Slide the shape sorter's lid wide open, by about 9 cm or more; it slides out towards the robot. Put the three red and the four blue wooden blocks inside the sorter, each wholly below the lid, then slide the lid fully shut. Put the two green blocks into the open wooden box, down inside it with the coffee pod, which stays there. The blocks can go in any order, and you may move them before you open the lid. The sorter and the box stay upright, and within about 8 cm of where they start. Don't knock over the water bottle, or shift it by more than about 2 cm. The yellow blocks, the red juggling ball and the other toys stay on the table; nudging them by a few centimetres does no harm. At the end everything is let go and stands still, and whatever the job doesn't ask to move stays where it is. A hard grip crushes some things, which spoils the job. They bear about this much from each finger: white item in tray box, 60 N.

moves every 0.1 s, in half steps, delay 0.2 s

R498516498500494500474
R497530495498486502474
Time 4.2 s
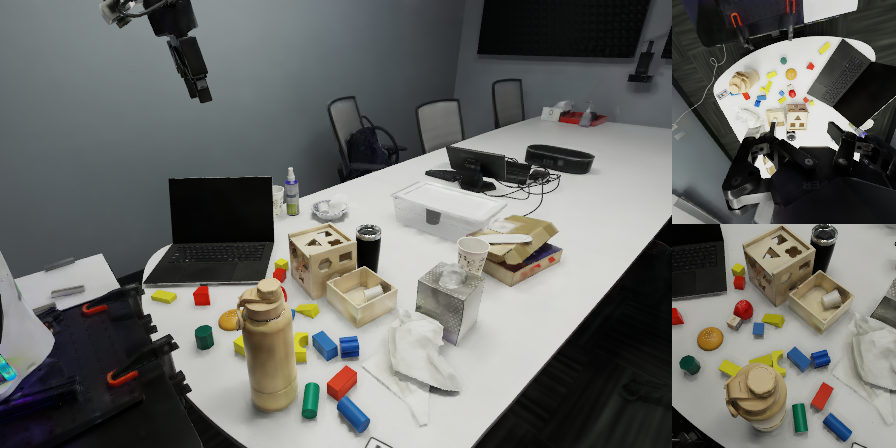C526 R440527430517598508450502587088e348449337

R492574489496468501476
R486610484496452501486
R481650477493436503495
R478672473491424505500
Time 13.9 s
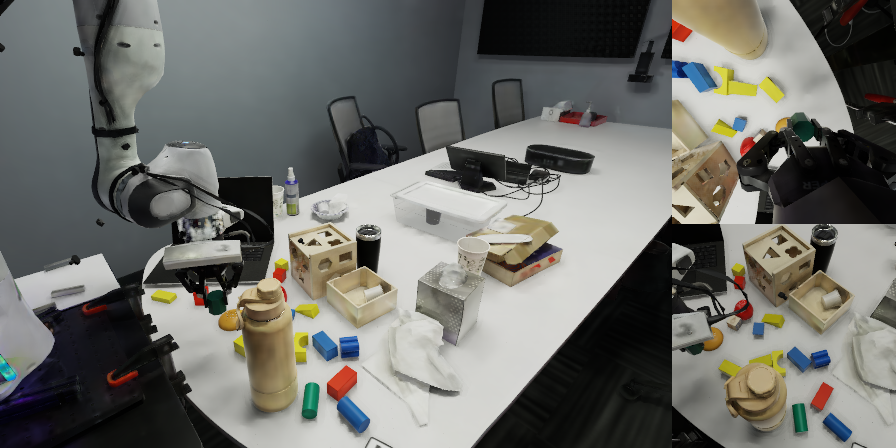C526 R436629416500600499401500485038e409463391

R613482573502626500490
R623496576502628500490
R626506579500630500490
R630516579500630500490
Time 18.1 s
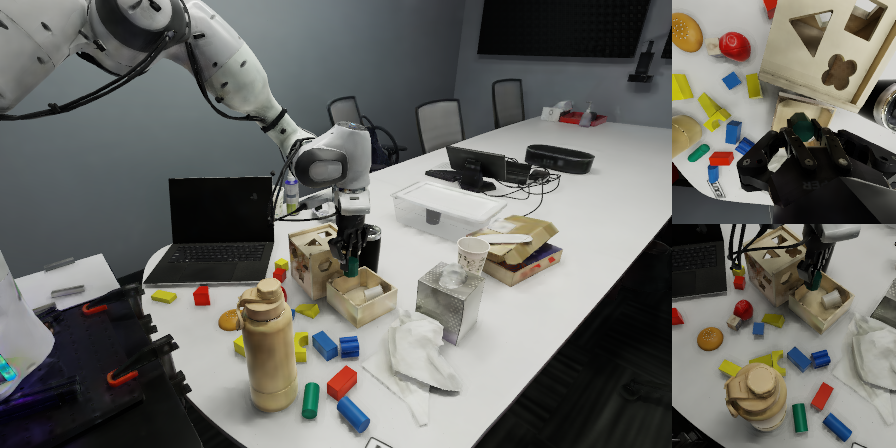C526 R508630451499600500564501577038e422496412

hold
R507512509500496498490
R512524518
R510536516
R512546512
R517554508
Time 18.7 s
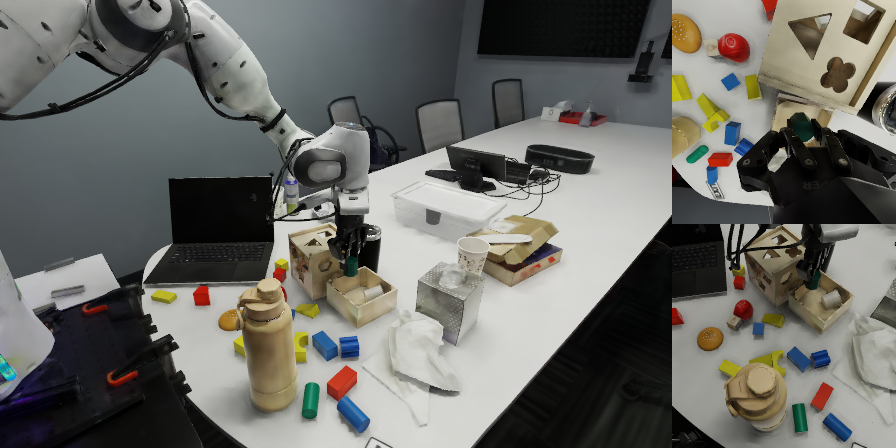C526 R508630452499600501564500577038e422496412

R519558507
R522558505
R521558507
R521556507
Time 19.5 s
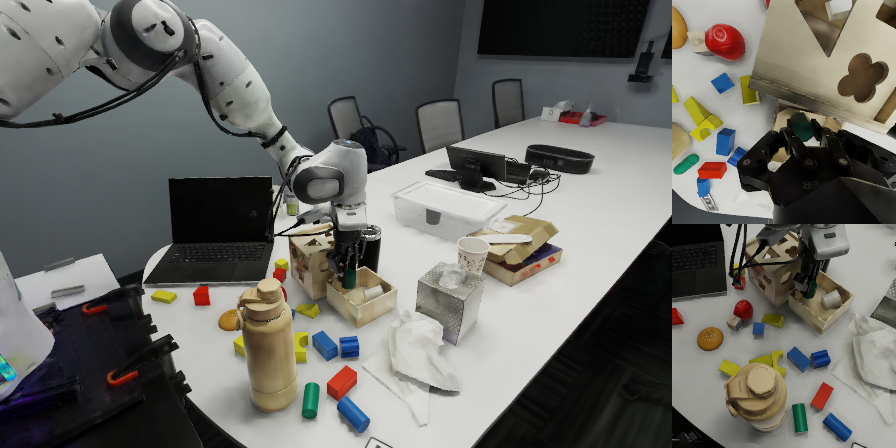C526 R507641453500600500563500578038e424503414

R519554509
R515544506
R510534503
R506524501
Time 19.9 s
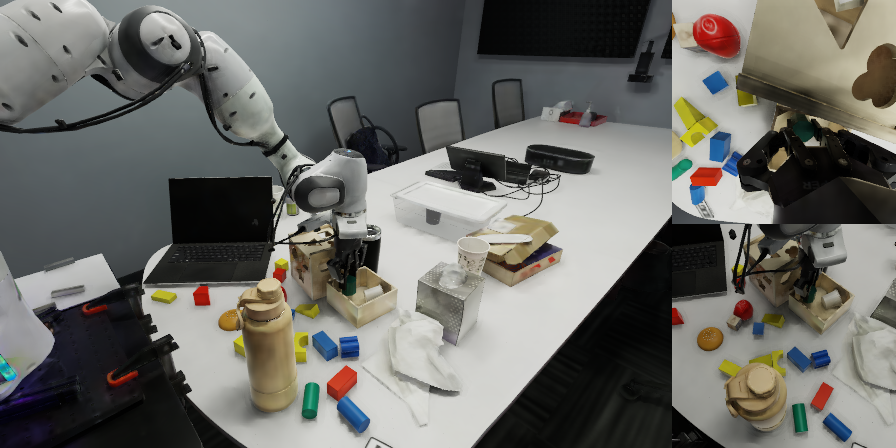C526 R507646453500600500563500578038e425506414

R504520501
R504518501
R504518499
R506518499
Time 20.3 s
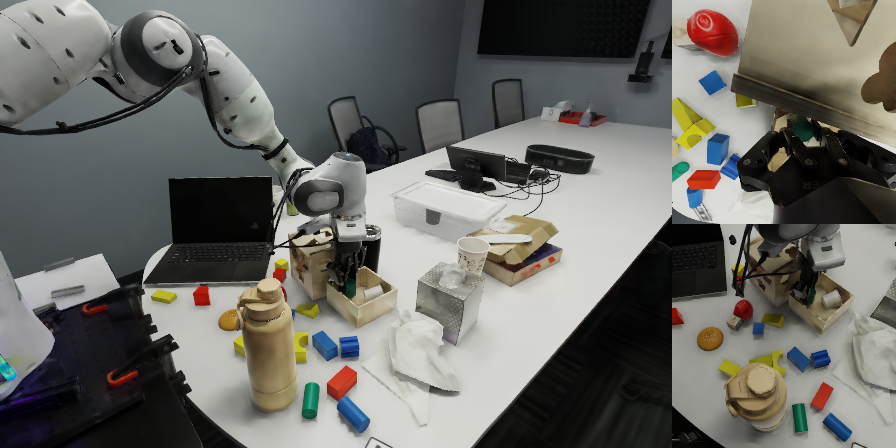C526 R507647453500600500563500578038e425508414

R506516499
R506516499500498500514
R506512501500498500509
R507508505500496500509
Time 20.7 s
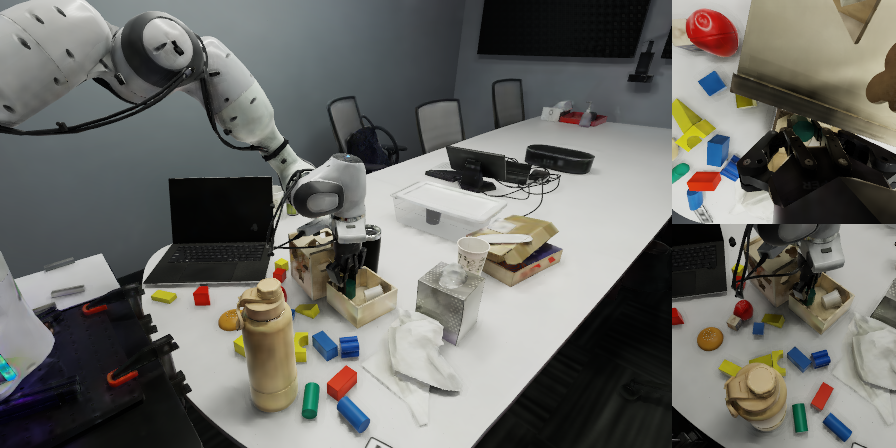C526 R507648452500600500563500578038e425508414

R507504507
R505500505
hold
hold
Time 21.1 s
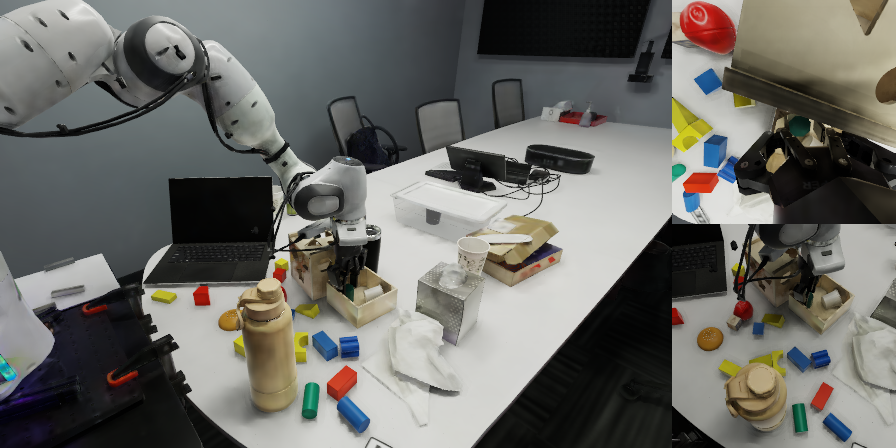C526 R508649452500600500562500578047e426509414

hold
hold
hold
hold
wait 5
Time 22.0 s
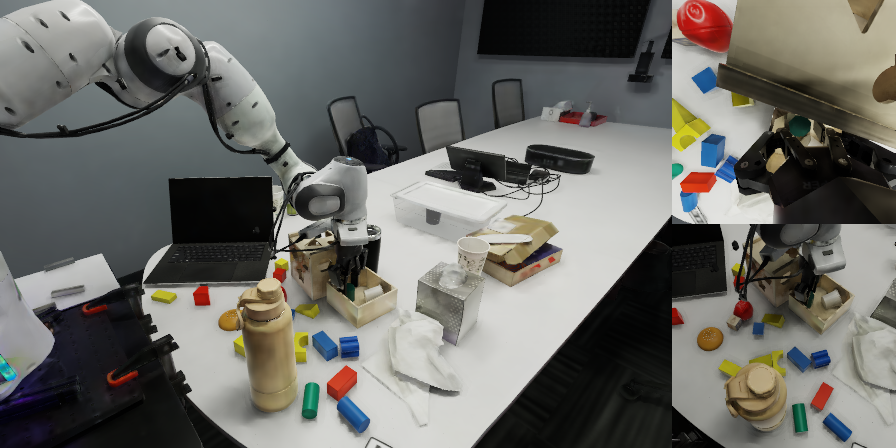C526 R508649452500600500562500579047e426510414

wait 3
R494486497
R491472493
R491444493
R491418493
R499398482500496500495
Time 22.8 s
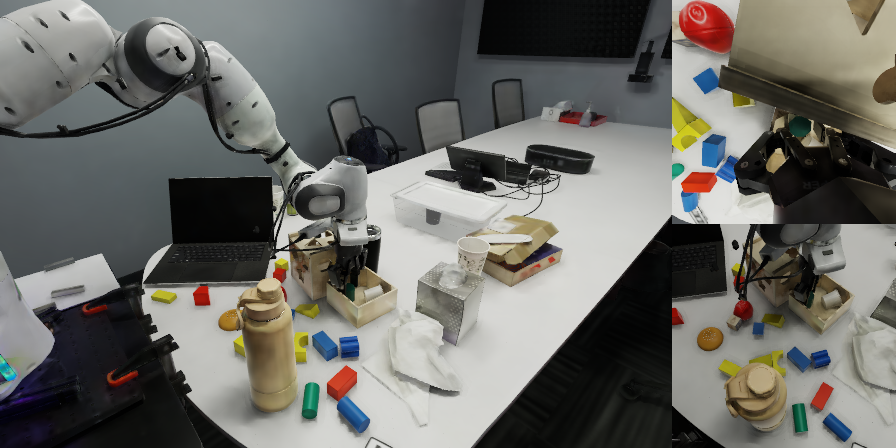C526 R508649453500600500562500579047e426509414

R506388471498490498495
R525418423497468493500
R541450379493450489500
R554482346494438485500
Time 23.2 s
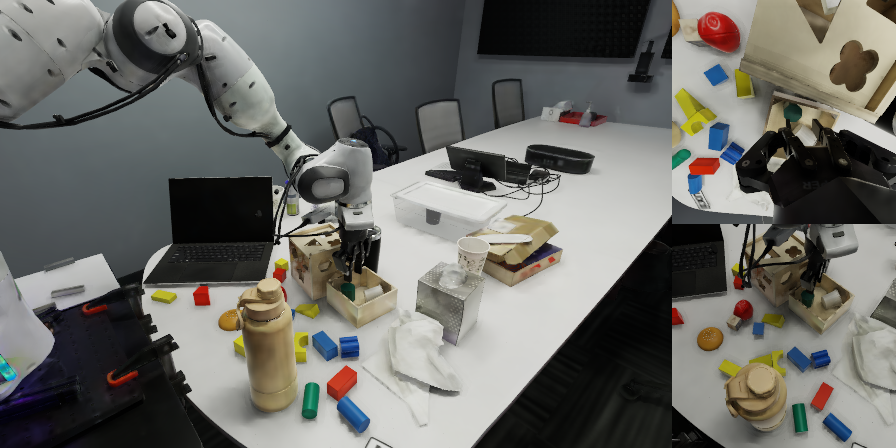C526 R512637452502600502559498580042e426502412

R566498332495432479500
R568502334497428479500
R565498344497426479500
R559492357499424478500
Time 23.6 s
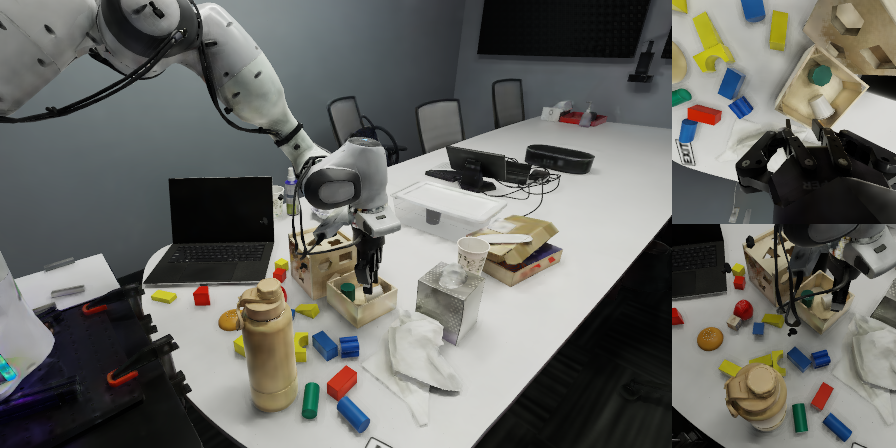C526 R523635430508600500533497594042e431497403

R554488364499424478500
R534486372499424478500
R519486378499424478500
R492484386501422478500
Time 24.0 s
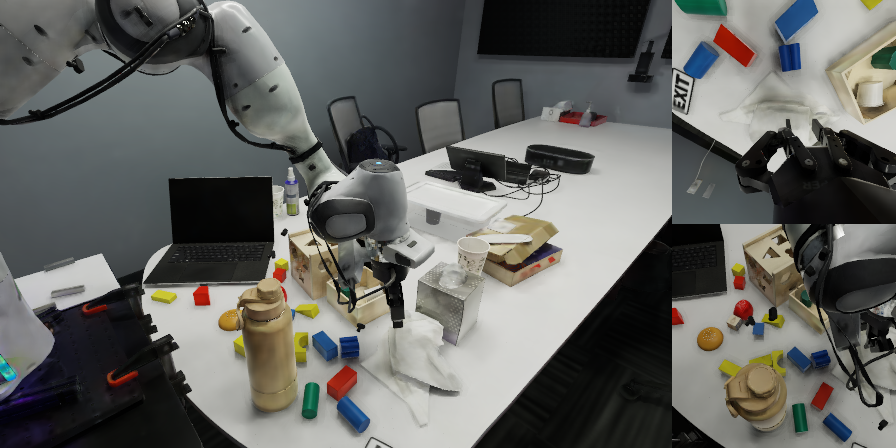C526 R534637406516599504496497600042e440495388

R473482391505420477500
R446478399511416477500
R425476402515412478500
R400472407517410478500
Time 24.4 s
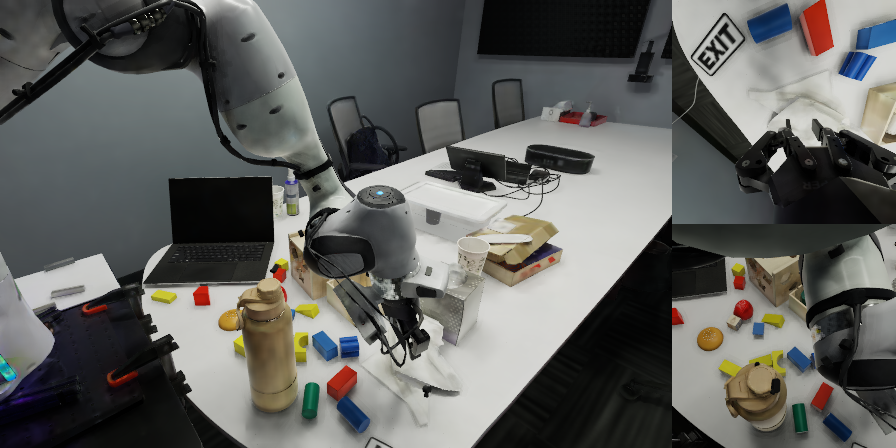C526 R536638386522597513458497591042e446493365

R381470410519410478500
R362472422519410478500
R346476434521408479500
R338484443521408481500
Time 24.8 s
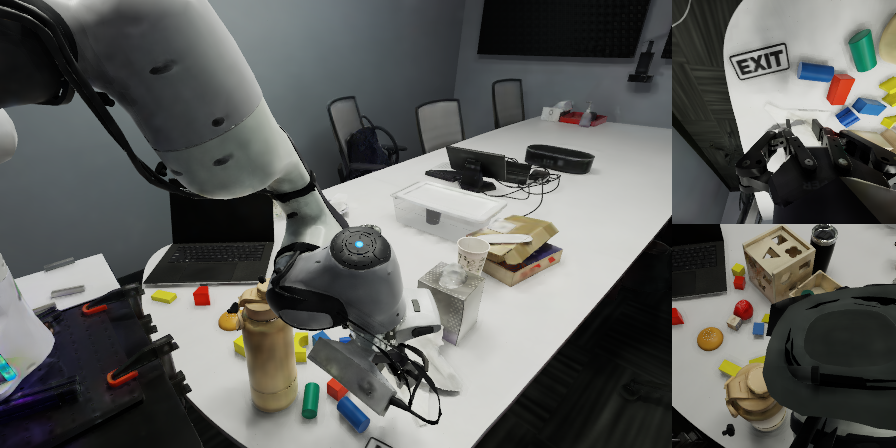C526 R523637369519593532422494563042e441491329

R340486445523410481500
R368506475518428484500
R399524502514448486500
R439534532508470489500
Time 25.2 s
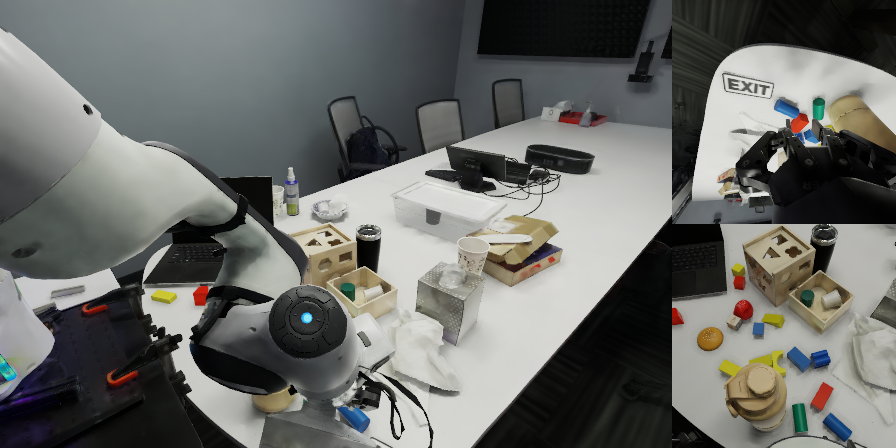C526 R499635356506588548402495521042e425492302

R465536550505482493500
R486524542501490494500
R498516526497496493500
R505508511495498493500
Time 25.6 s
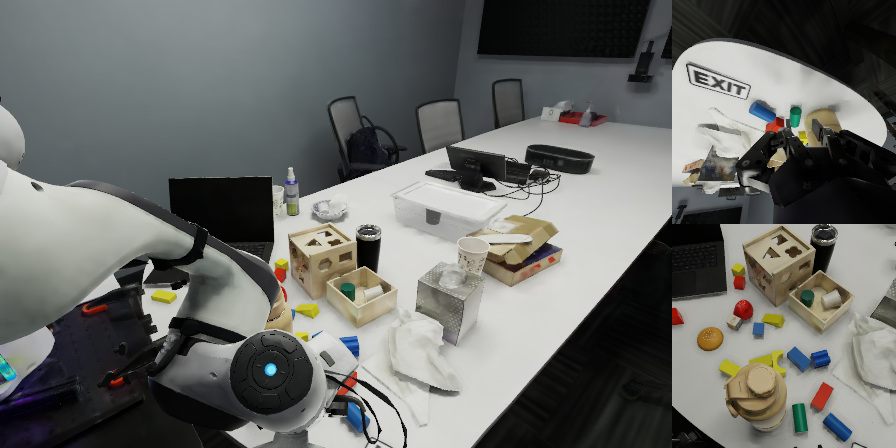C526 R488639357500584554400497504042e419497294

R508506503495498493500
R508506501495500493500
R508506501495500493500
R506506503495500495500
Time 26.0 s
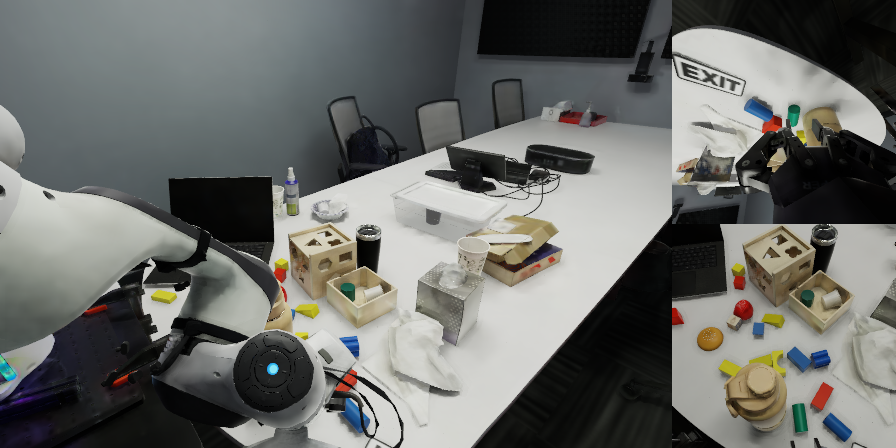C526 R487640359500584555400498503042e420498294

R501504506
R497500506
hold
R498498498
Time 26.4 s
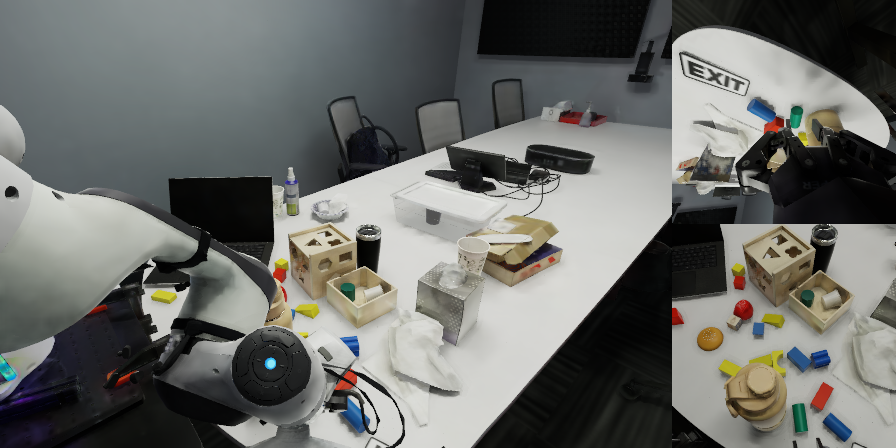C526 R488641359502585553400501502042e421498294

R499498496
R499498496
R499496496
R498496498
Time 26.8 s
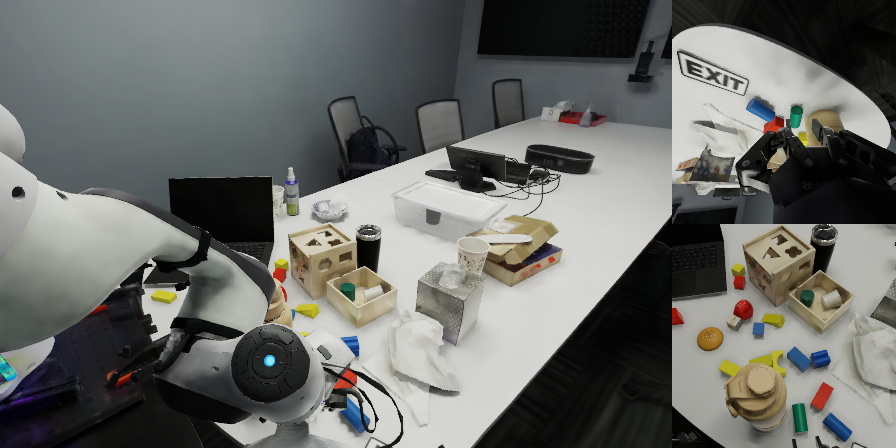C526 R488641360502585553400500503042e421498295

R498496498
R498496498
R498496498
R498496498
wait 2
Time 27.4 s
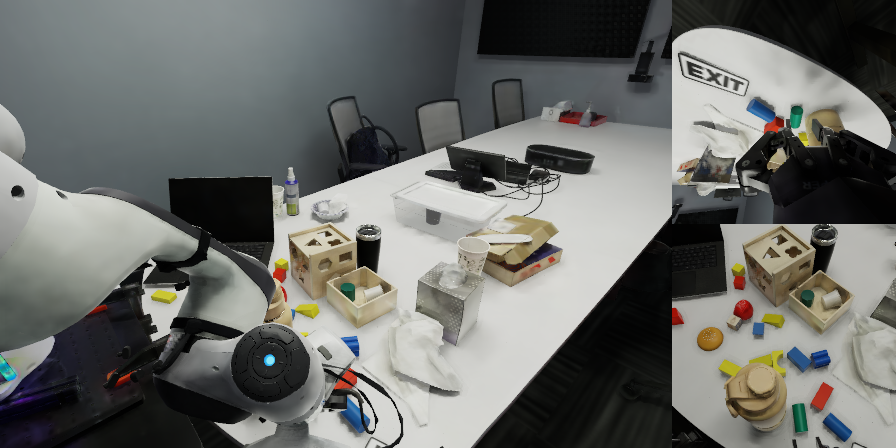C526 R488641360502585553400500503042e421498295

hold
hold
hold
hold
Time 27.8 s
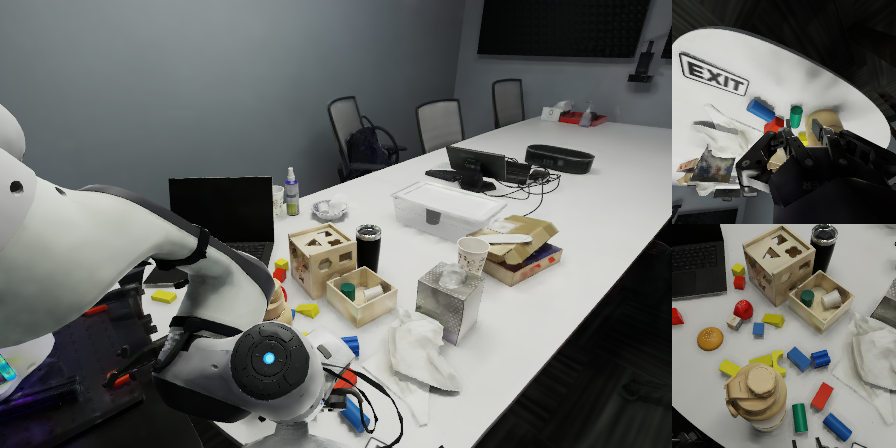C526 R488641360502585552400500503042e421498295

hold
R503506505
R505512509
R507518511
R508526515
R507532519
R509538521
R513540524
R515538520
R518538519
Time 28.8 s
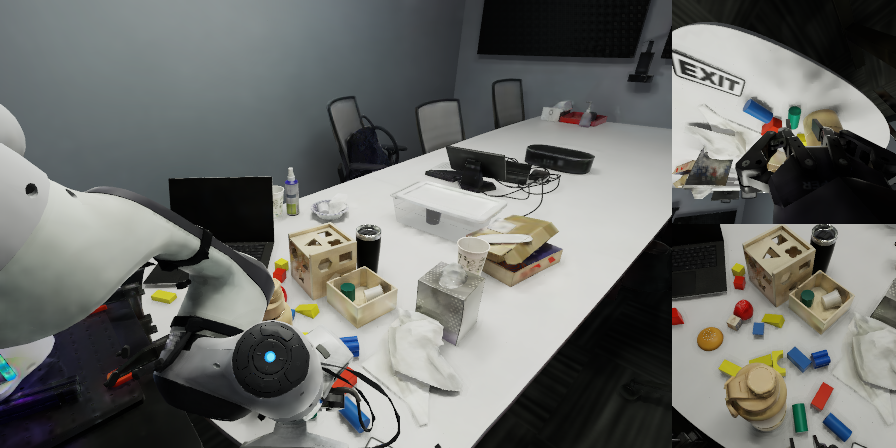C526 R487642361501585552400499502042e422498296

R518540519
R518540517
R518542519
R517542521
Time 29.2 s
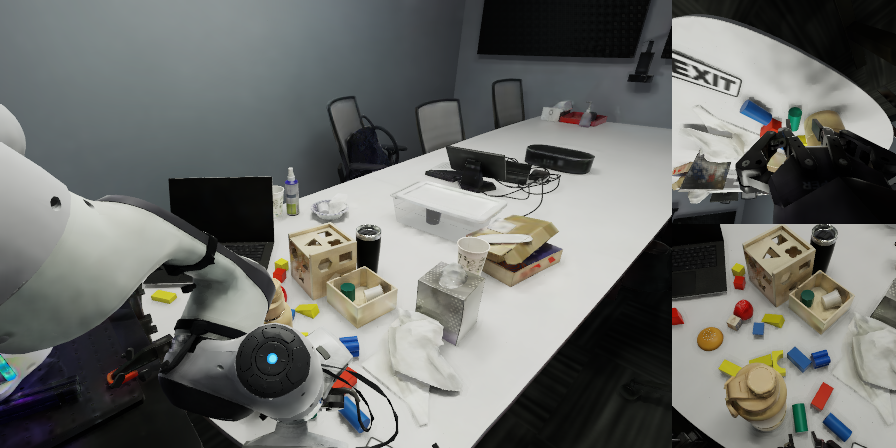C526 R487645363501585552400499502042e424500296

R517540521
R517542523
R515544522
R515542520
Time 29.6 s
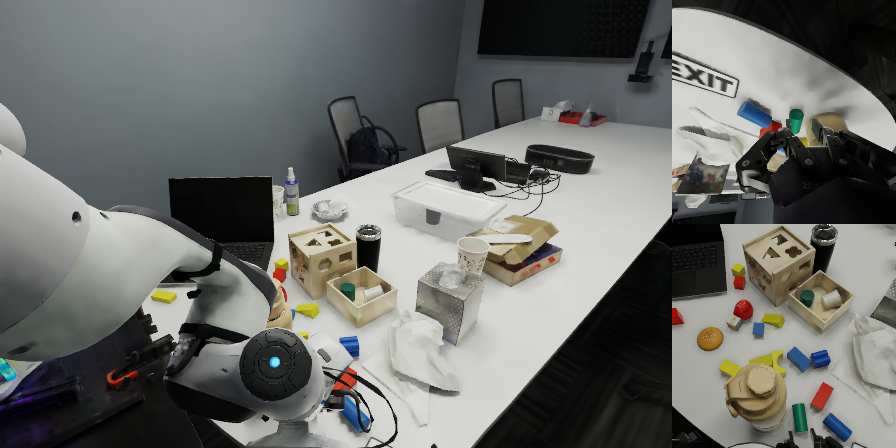C526 R487647364501585552400499502042e426502297

R515542520
R515544520
R512538516
R510534514
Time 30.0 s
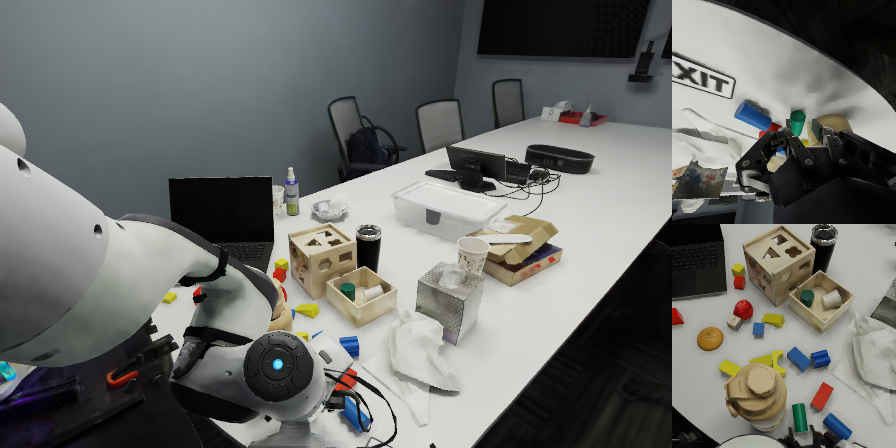C526 R488650366501585552400499502042e428505298

R509528509
R507524507
R509524507
R509522507
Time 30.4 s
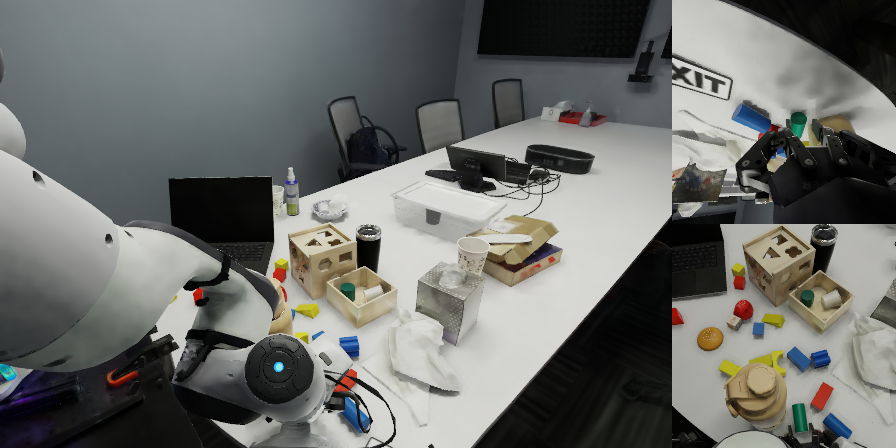C526 R487652367501585552400499502042e429507298

R509522509
R509522509
R509520509
R507516507
R506510503500500500460
R502504500500500500460
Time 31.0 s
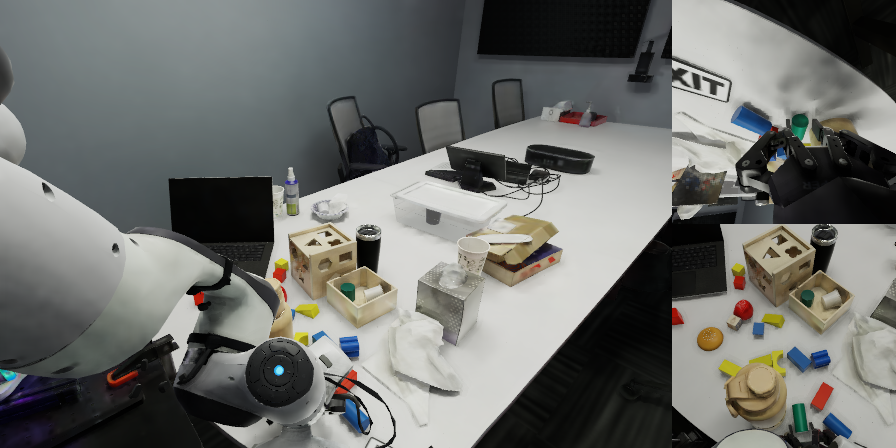C526 R488654368501585553400500503042e429508298

R500498498500500500460
R498496498500500500469
R498496498500500500471
R498496498500500500471
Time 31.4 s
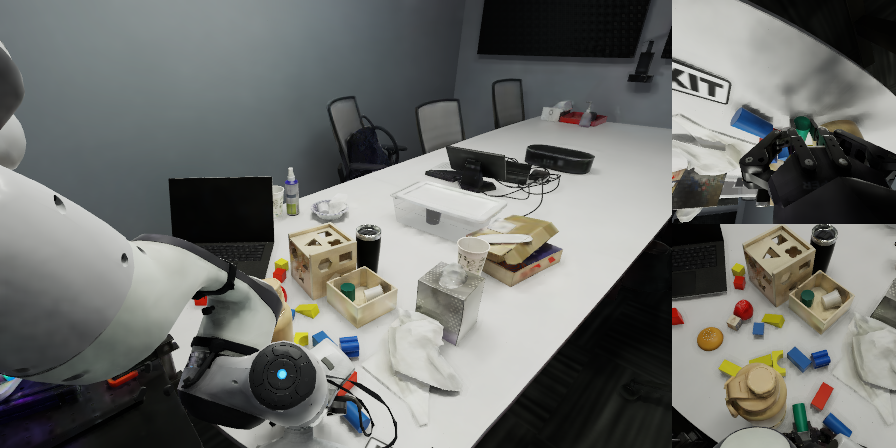C526 R489655368502585553400500503029e430510299

R498496498500500500471
R498496498
R498496498
R498496498
R498496498
R498496498
R498496498
R498496498
R498496498
R498496500
R498496502
R498496502
R498496502
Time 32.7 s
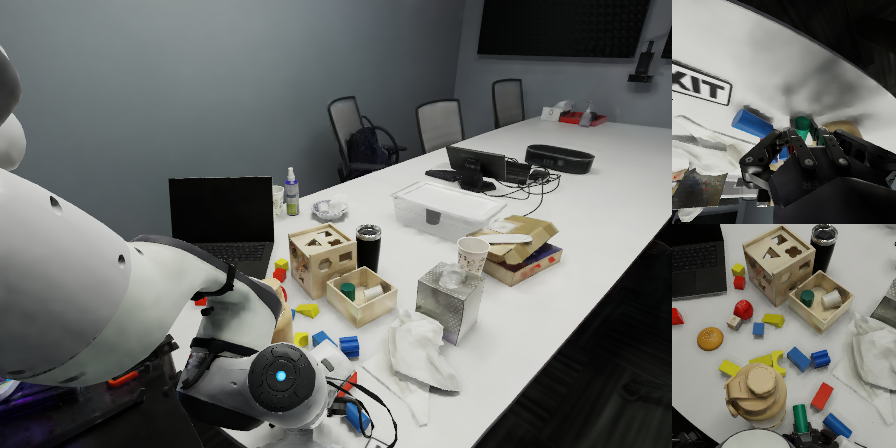C526 R489655368502585553400500503029e430510298

R498496502
R497496504
R498498502
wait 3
R493490493
R486478486
R486452470
R488428454
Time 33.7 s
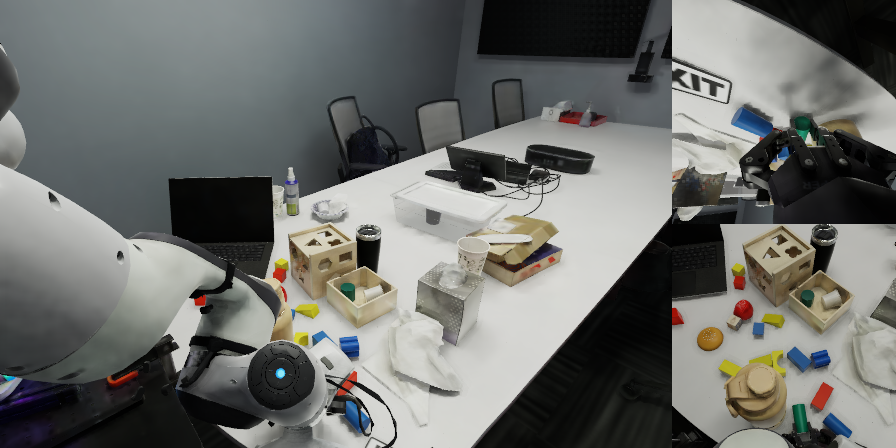C526 R488654368502585553400500503029e429509298

R494406457
R495392463
R527410510488484500490
R559432555478472501490
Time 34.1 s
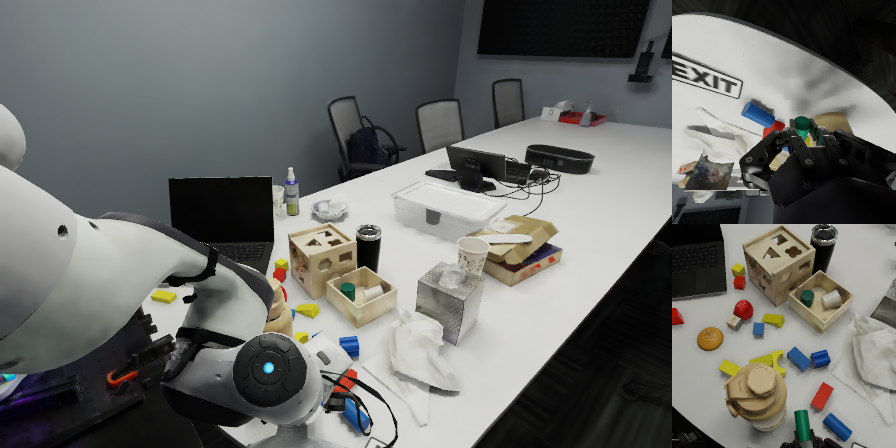C526 R489645363504584553400501505029e424502296

R585454597468462499490
R606466624462458499490
R612472633458456498490
R611478627456458498490
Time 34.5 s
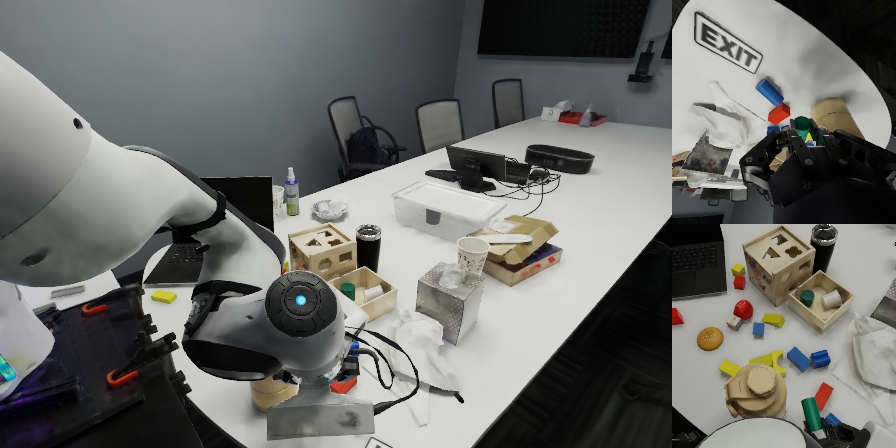C526 R495634370499588547400503492029e427492304

R600480621458460494490
R590482620463464491490
R571486625465466489490
R556488631467466487490
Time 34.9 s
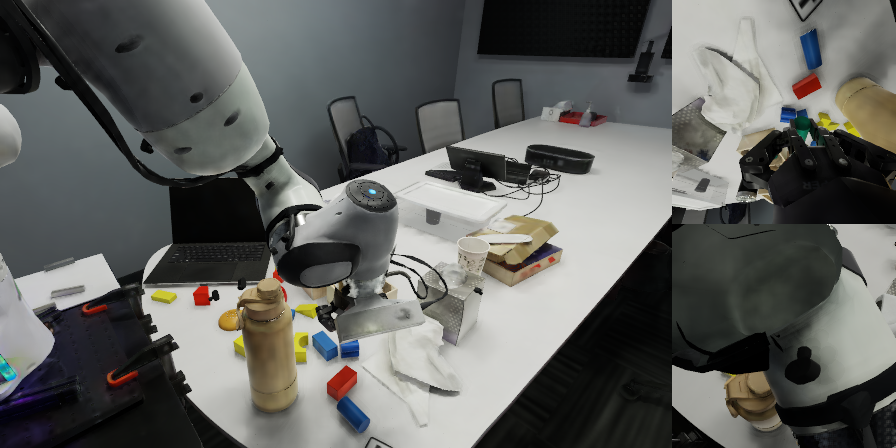C526 R508629394493596529405502469029e440488330

R541490641467466487490
R530488648467466487490
R525498635471472488490
R525508621475476490490
